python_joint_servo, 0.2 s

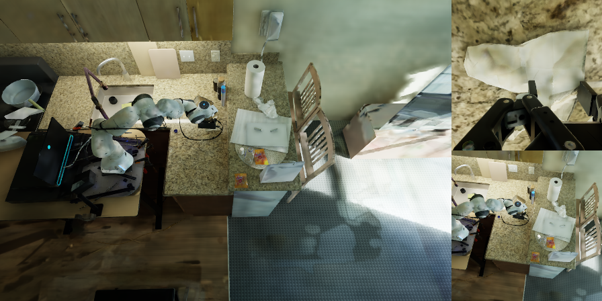R joints 5 55 17 -93 -9 154 -54, 649 262 24, 6 17 -98, -97 24 -1, 50. Camera 601 -813 1644, 8 45 -89, 99 -17 0
arm.servo_j([0.081, 0.964, 0.299, -1.628, -0.149, 2.688, -0.939])
arm.gripper.move(0.050)

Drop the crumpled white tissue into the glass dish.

arm.servo_j([0.079, 0.973, 0.298, -1.635, -0.147, 2.678, -0.939])
arm.gripper.move(0.009)
